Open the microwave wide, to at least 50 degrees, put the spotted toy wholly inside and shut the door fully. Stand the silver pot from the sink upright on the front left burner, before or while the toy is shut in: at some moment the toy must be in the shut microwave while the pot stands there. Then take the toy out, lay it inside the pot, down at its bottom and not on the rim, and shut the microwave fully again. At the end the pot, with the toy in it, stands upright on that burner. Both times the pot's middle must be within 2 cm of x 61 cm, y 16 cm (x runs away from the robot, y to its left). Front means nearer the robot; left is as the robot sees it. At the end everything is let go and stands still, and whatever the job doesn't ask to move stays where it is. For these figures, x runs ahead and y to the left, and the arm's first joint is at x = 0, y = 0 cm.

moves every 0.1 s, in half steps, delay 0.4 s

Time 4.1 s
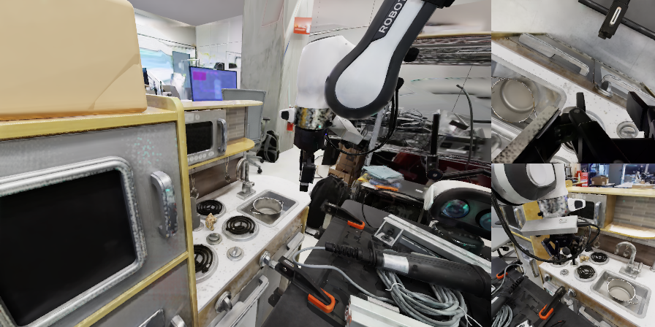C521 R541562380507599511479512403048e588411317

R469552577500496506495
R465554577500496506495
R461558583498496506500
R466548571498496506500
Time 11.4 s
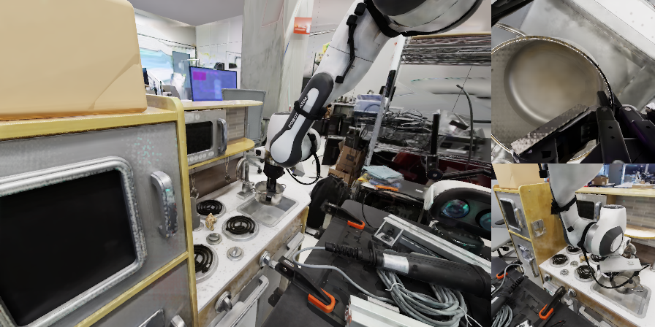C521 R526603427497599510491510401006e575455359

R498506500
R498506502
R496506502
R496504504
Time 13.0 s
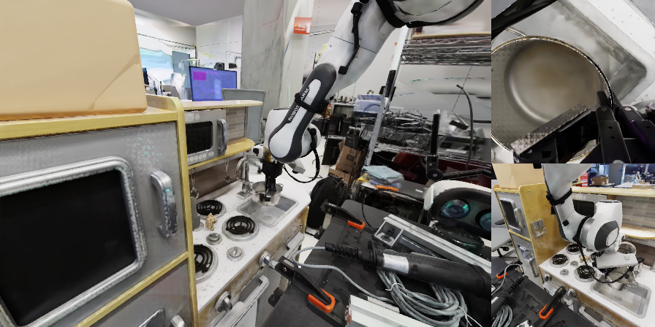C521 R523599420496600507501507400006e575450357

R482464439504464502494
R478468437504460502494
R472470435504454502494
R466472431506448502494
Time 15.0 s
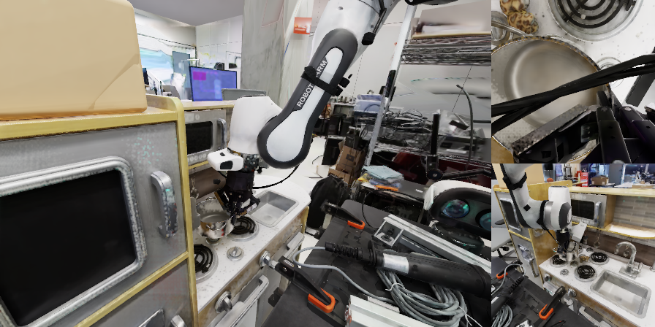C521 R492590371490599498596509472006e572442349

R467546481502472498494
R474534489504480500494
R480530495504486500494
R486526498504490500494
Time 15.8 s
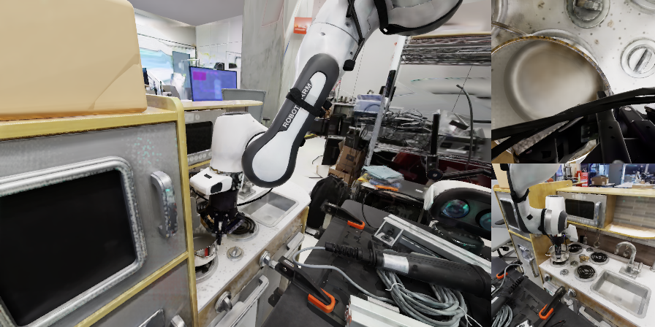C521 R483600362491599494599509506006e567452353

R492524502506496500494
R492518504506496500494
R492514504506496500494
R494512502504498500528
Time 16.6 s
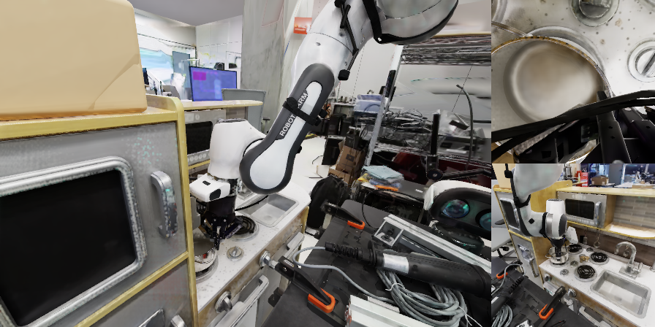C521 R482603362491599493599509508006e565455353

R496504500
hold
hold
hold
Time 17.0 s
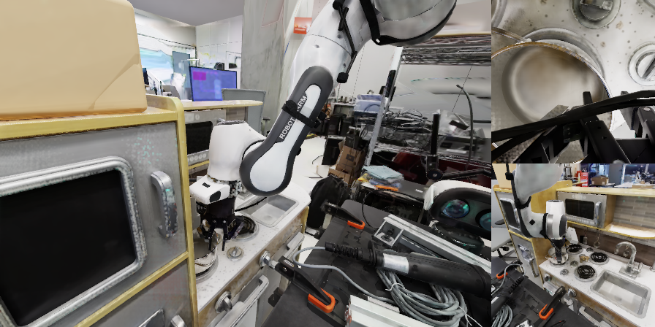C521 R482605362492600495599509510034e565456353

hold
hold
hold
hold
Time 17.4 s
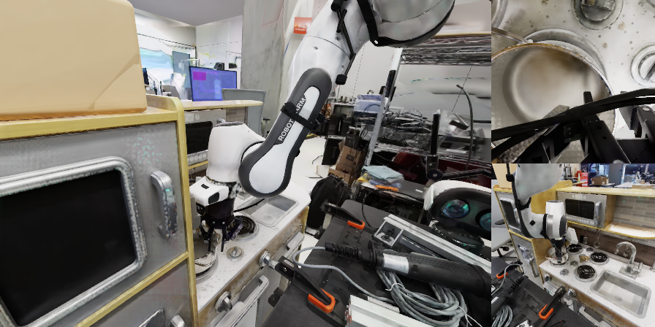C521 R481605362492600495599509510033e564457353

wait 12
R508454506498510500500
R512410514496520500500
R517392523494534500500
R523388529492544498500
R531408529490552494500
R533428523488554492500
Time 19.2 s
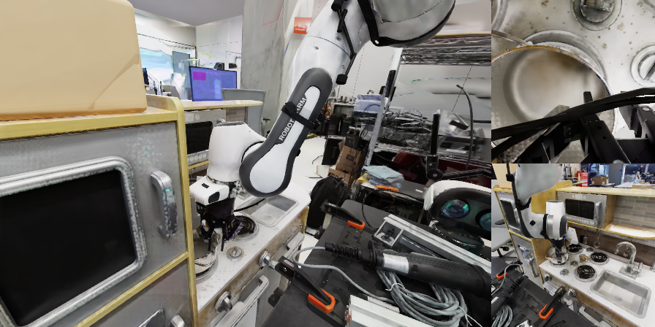C521 R481604363491599495599510507033e565456353

R531446519488554494500
R527456517486554494500
R523460517486556496500
R519460519488556498500
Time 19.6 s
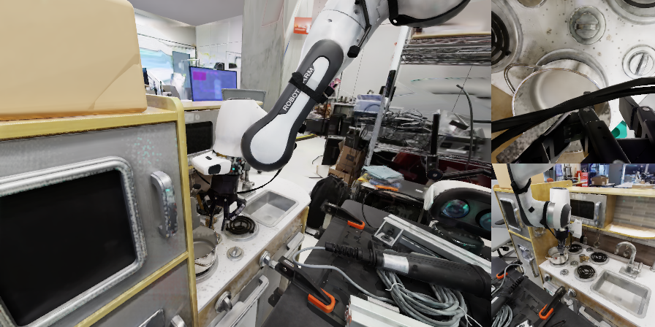C521 R481590369486599494598513485033e572447353

R517456521488556500505
R515452522490556502505
R515446524490556502505
R515440526490556502500
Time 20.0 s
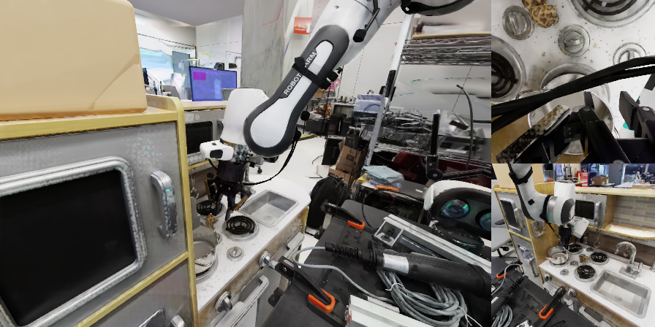C521 R485585374485599492590511458033e575443352

R517434525490556502500
R517430525492556504500
R517426525492556504500
R517424523492556502500
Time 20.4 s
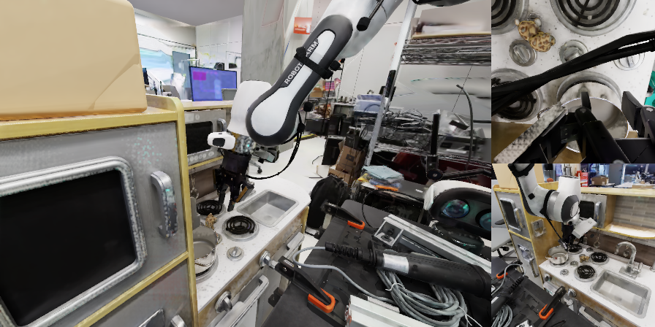C521 R487580379481598493575510434039e578439351

R519418523492556502500
R517414525492556502500
R519408525492556502506
R521406525490556502506
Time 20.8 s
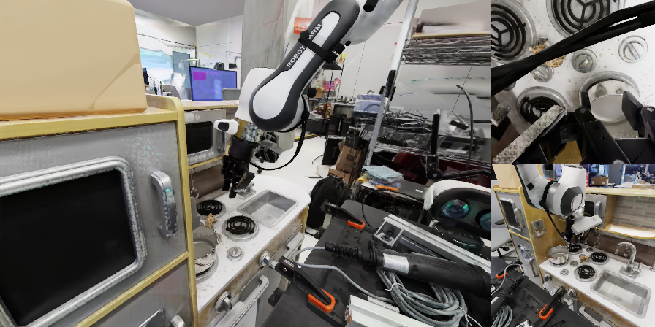C521 R489572385477597495553509416039e581434348

R521404523490556502506
R523402523490556502500
R519402523490556500500
R517402525488556500500
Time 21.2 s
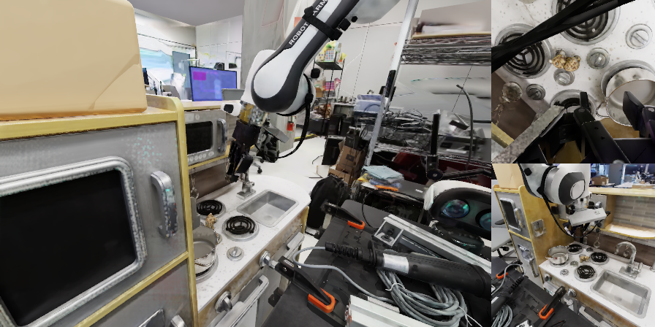C521 R490561391473596500527507404043e584428343

R509400532488556500500
R499400542490556500500
R474404557490552500500
R448410568490548502500
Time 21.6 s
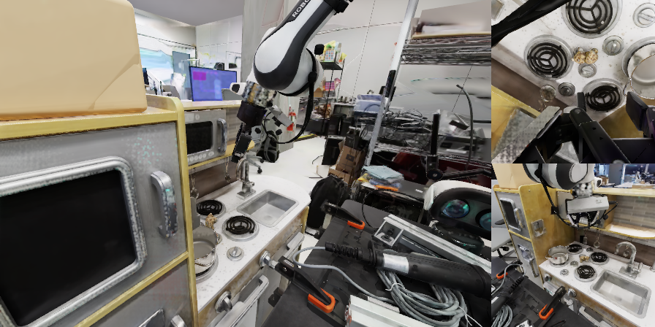C521 R492548398470595506498505400047e587422337

R444436550490532500500
R451464534492518498500
R463488517492508498500
R468502513492502496500
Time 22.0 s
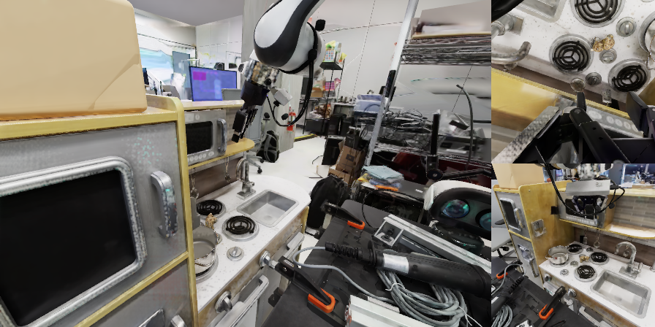C521 R492535407470595512470503405047e587418331

R472506511494500496500
R472502511494500496500
R474502507494500496500
R480500503494500494480
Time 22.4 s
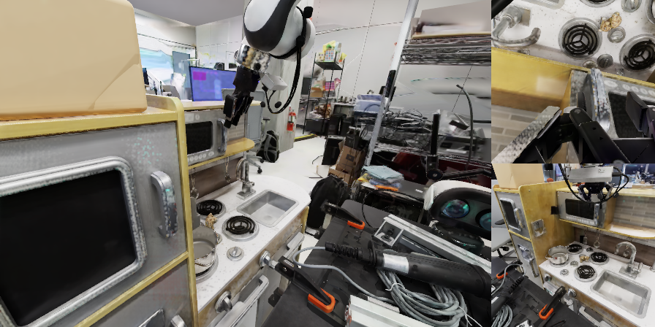C521 R487528412469594514459501409047e585418331

R484500501494498494480
R486500498496498494483
R488502496496498494493
R490502496496498494500
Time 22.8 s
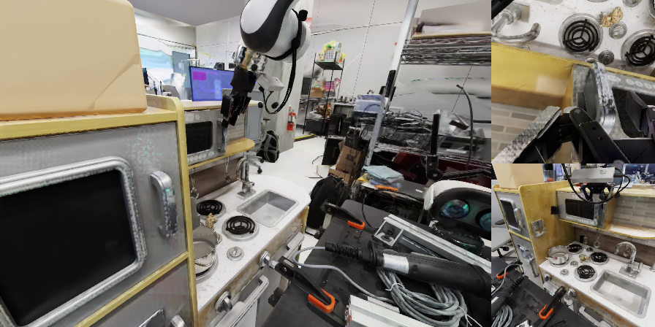C521 R485528414469594514458500409045e584420333

R490502496496498496500
R492502498
hold
hold
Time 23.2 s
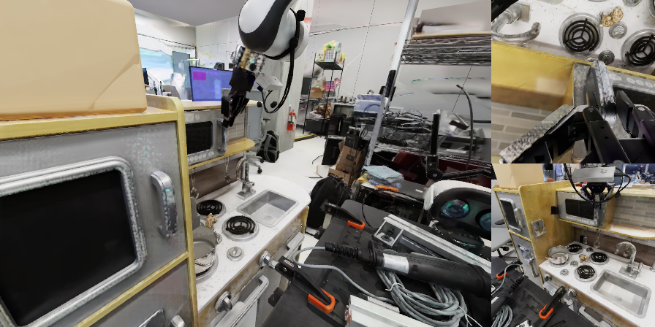C521 R484528414470594514458500409026e584421333

hold
hold
R502498498500500500473
R502498498500500500473
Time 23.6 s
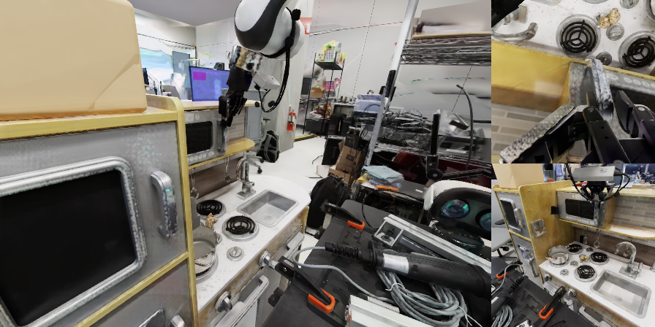C521 R483528414471595512459499409026e583421334

R502498498500500500476
R502498498500500500481
R502498498500500500481
R502498498500500500481
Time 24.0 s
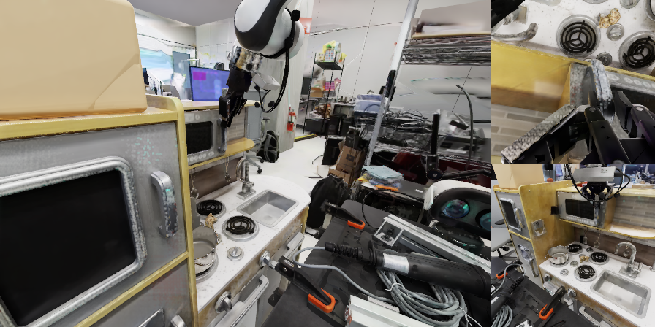C521 R483528414471595512459499409022e582422334

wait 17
R517498479500510500490
R535496461500522500490
R548496438500532500490
R555496424502538502490
R552496426504536502490
R549496420504538502490
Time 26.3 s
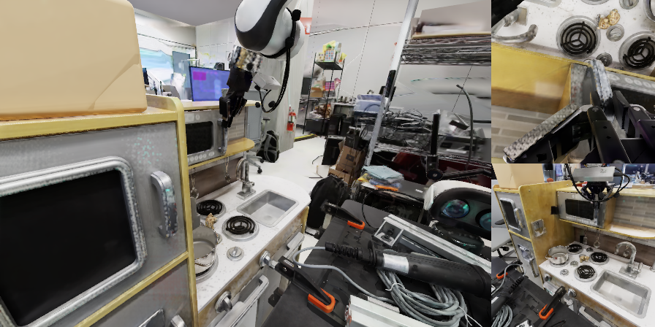C521 R484528413472595512457499410019e583421333

R545496416506538502490
R539496425506536502490
R535496421506536504490
R531496417506536504490
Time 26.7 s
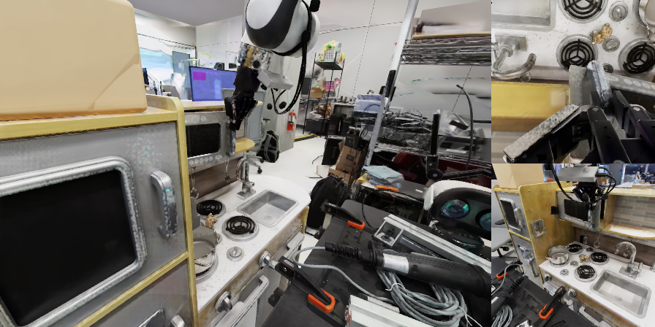C521 R491528404475596515442498419019e586415324

R527496425506534504490
R523496419506534504490
R519496417506536504490
R515496423506532504490
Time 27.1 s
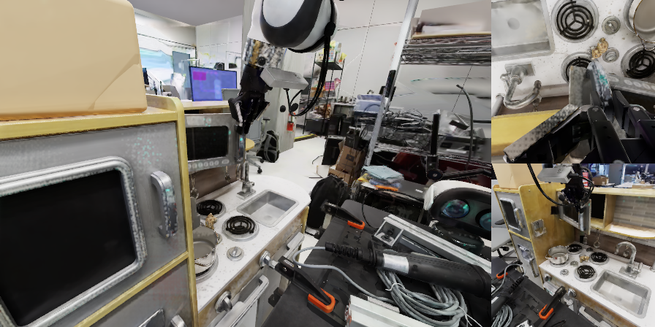C521 R498528391480596519427498432019e589410314

R511496420506534504490
R507496414506536502490
R505496420504534502490
R501496414504536500490
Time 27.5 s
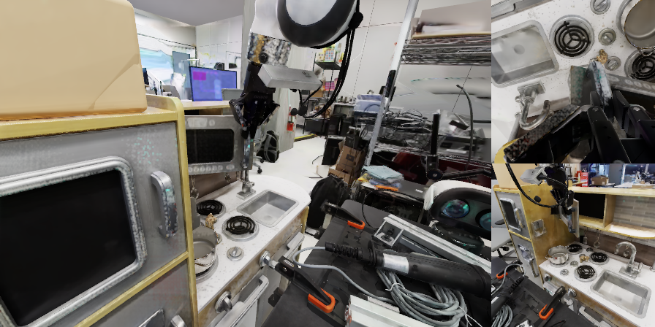C521 R501528379484596523415499447019e592407305

R497496410502536500490
R495496418502534500490
R489496420502532500490
R488496428504530500490
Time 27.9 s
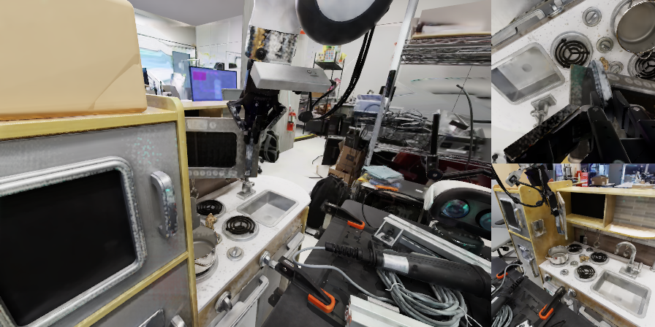C521 R502528366488595528407499463019e595406298

R486496434504528498490
R488496444502524498490
R491496462502516498490
R493496470502514496490
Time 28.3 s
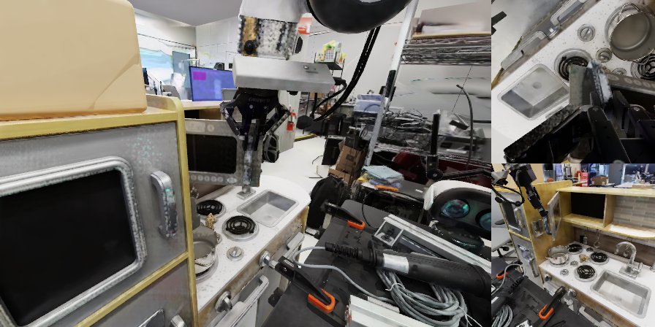C521 R501528354492595529402498481019e596405293

R493496474502512496490
R493496474502512496490
R493496476502510496490
R493496478502510494490
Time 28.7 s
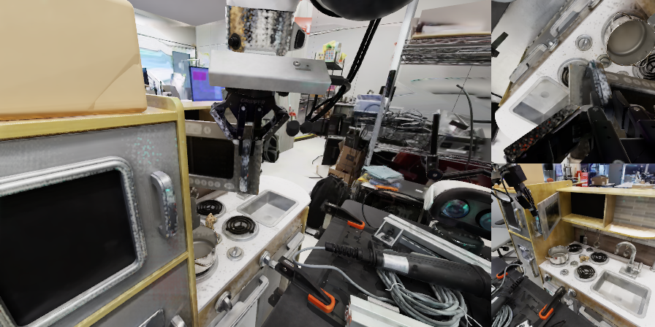C521 R499528346495595530400497492019e596405291

R493496478502510494490
R493496478502510494490
R495496482502508494490
R498496488502504494490
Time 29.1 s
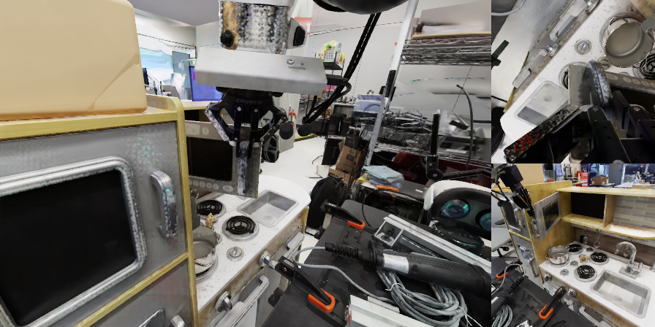C521 R498528342496595530400496497019e596405290

R500496492502502494490
R500496494502502494521
R500496494502502494521
R500496494502502494521
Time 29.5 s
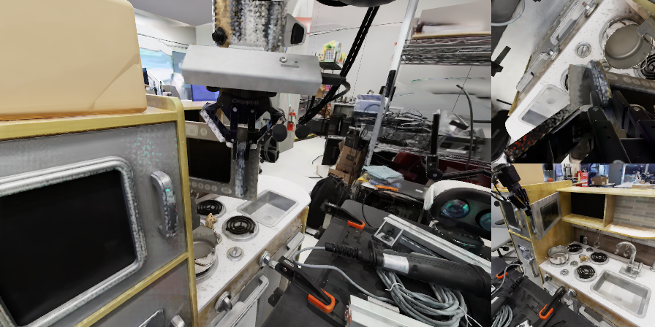C521 R497528340497595531400496501019e595405290

R492496494502500498513
R484496495
R484498499
R488502500
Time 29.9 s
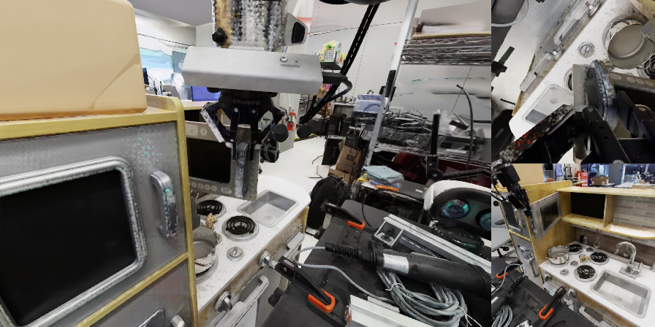C521 R499528339499595531400498503032e595405290

R490504500
R494506500
R494508500
R496506500
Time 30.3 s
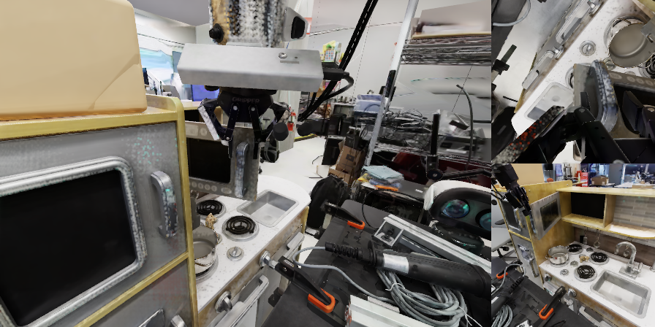C521 R498527339500595532400499503040e596405290

R496506500
hold
hold
hold
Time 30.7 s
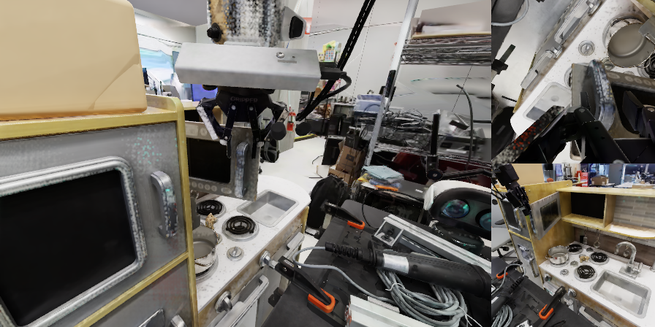C521 R497527339500595532400499502040e595405290

hold
hold
R506454494
R514408486
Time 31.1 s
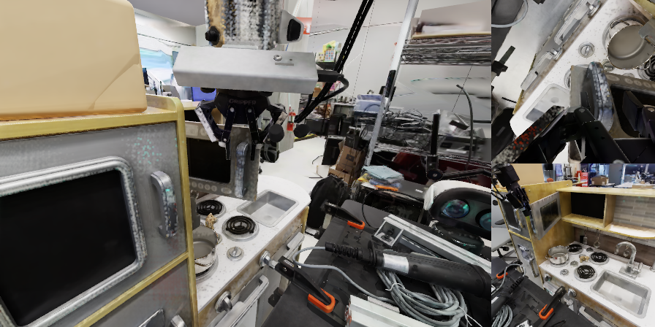C521 R497528339500595531400499502040e595405290

R542380503500504506500
R571366522500506508500
R588398545500504510500
R594438559500502508500
R594476561500500508500
R569498540
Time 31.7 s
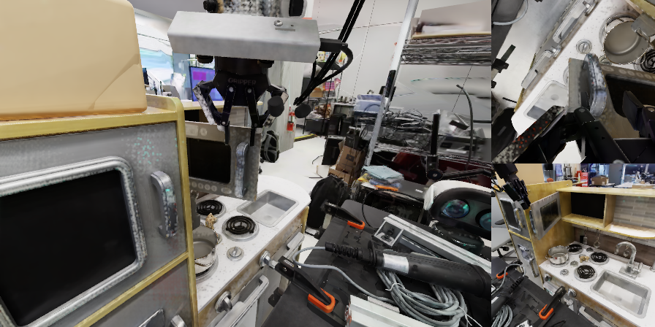C521 R497518339499595531400497504040e599405286

R544516545498490506506
R526528553498484506506
R518538571498478504500
R514534560500482504500
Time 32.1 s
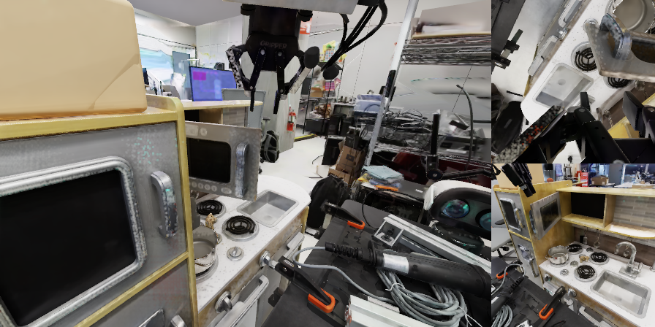C521 R508508349496594533400494507040e609405278

R502544564500478500506
R492550566502474500506
R485558575502468498505
R486546561500474498500
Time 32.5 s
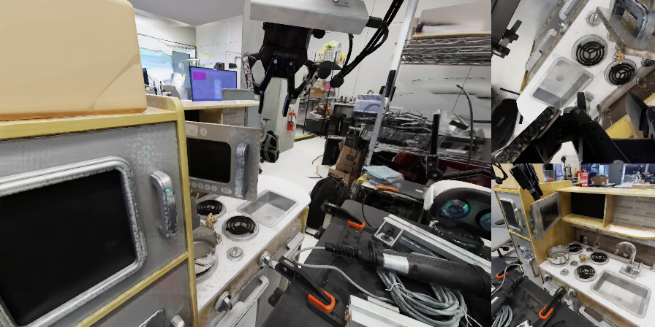C521 R512510357493594532400492502046e610405279

R478550565500474498506
R470550567502470498506
R465554575502466498506
R472546561502474498500
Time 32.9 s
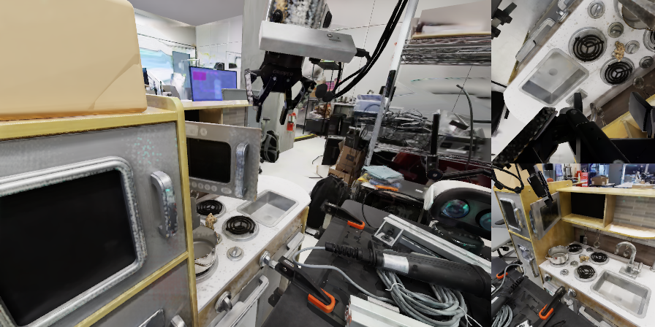C521 R512517366490594532401493491052e605405286

R468550563502472498506
R464554565504470498505
R460560569504466498500
R466550557502474498500
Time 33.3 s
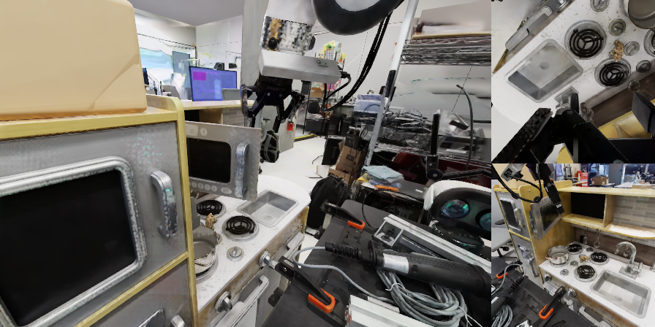C521 R510524375488594531402495478058e599405296

R464556557502474500506
R460560557504472500506
R456566562506468500505
R464554551504474502500
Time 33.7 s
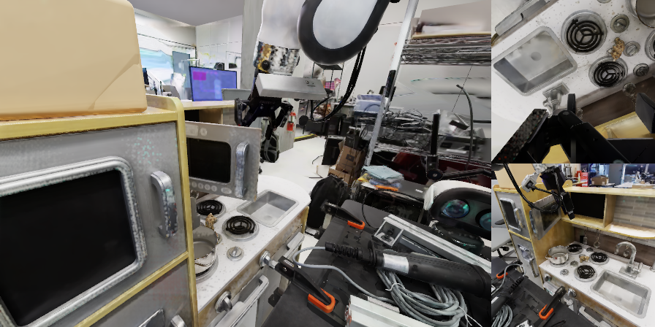C521 R506531383486594531406497466064e592407306

R462560547504476502506
R457566543506476504506
R453574544506474504505
R459560533504480504500
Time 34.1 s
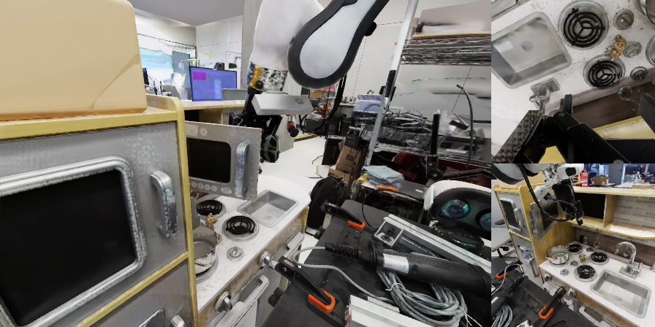C521 R502540390484594531411499455070e586412317

R455566524504484506506
R451570518506484506506
R446578514506484508505
R454562510504490508500
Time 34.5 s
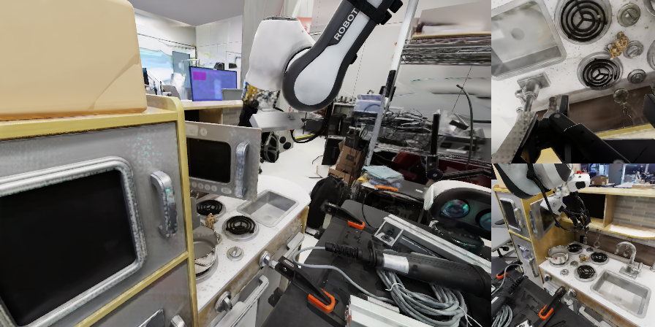C521 R498550396481593530416500446076e580418326

R454566502504494508506
R454568498506496510506
R450574490506496512505
R456558490504498510500
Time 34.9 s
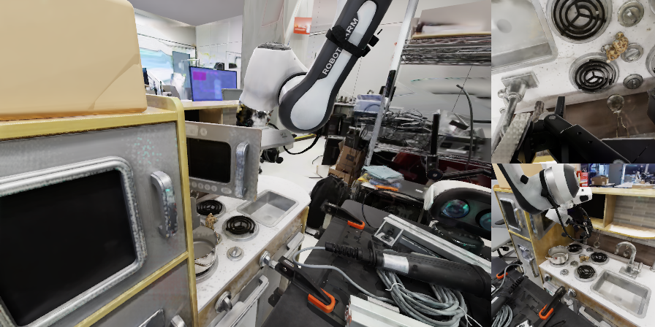C521 R493560398477593530420500440082e573425332

R456564494504498510500
R454566498504498510500
R454572502504498510500
R460560501504498510500
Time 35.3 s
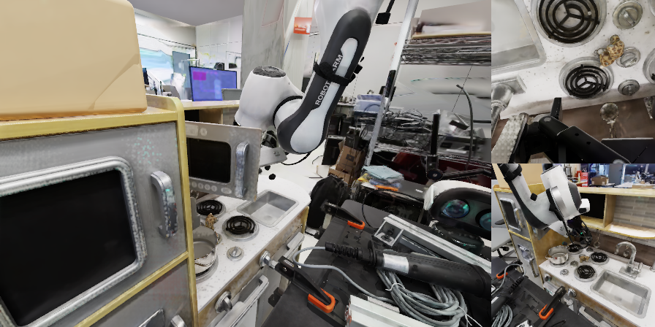C521 R488571396474591532421499439089e563433332

R460556507504500510500
R464546513504500508500
R466538515502500508500
R469530517502500508500
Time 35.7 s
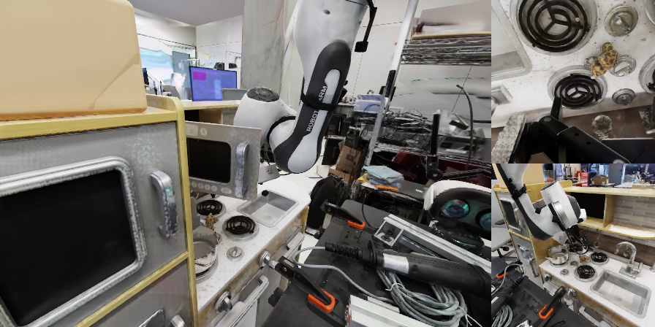C521 R483581394472590532422498438089e552442329

R475522517502500508500
R476518515502500508500
R478514513502502508500
R480512511502502506500
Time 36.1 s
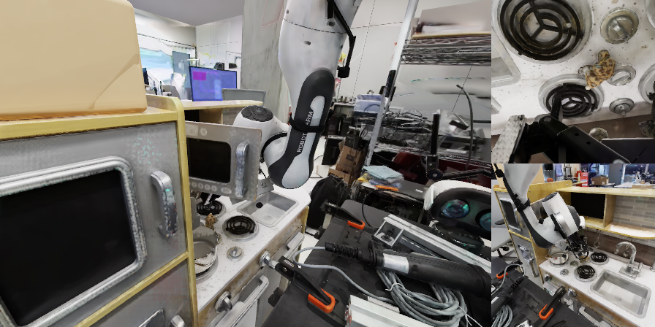C521 R480591394471590533422498438089e545451328

R480510509502502506500
R480510509500500506500
R484504509500500506500
R486500508500500506500
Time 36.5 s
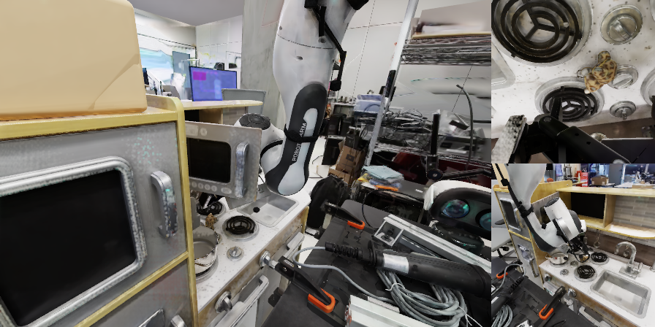C521 R478594395470589534422497438089e543455329

R488496508500502506500
R490492506500502508500
R490492506500502506500
R492492506500502506500
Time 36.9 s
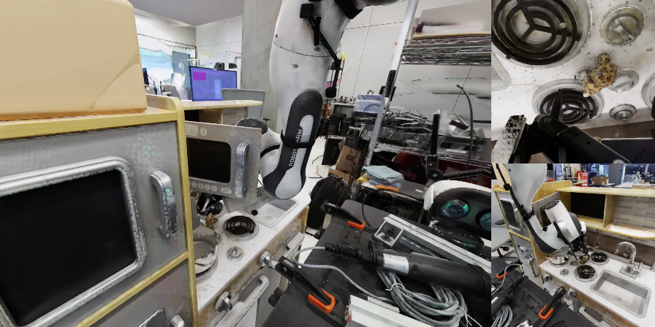C521 R477596396470589534422498437089e542457329

R494492504
R496494504
R498496502
hold
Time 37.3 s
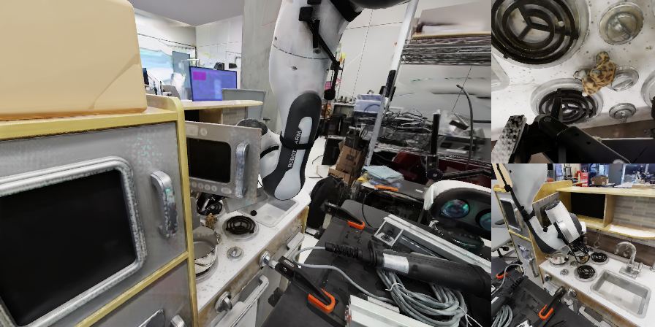C521 R476596396469589534422496438089e542458329

hold
hold
hold
hold
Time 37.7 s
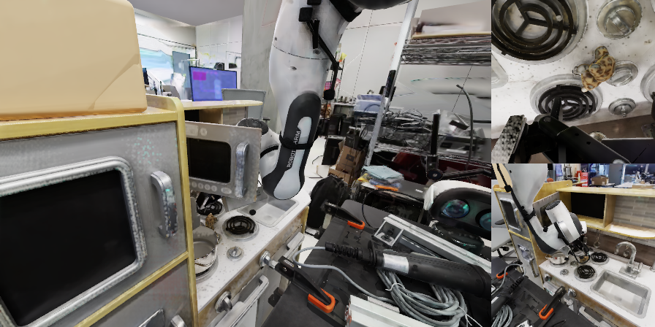C521 R476595397467588534421495438089e542458329

hold
R492528508
R485556517
R483562519
R477572523
R473574527
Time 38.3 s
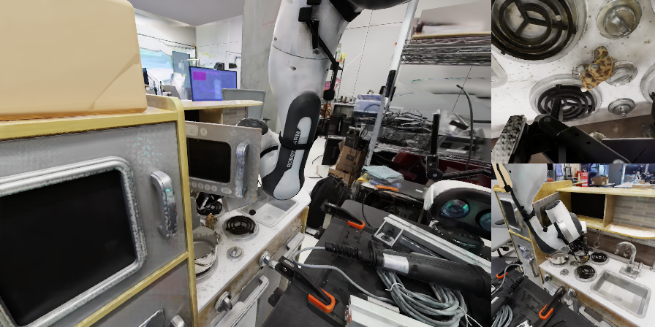C521 R476596397468588534422495438089e541459328

R471562529
R475554529
R481536525500502500460
R487520518500502500460
